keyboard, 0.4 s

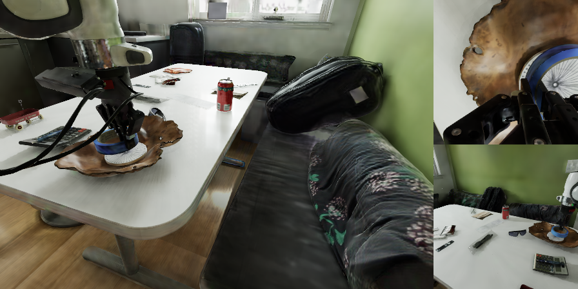R -199 252 425, 6 100 1, -85 4 53, 12. Camera 327, 2 51 86, 100 -4 0

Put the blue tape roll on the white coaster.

> f12 x12
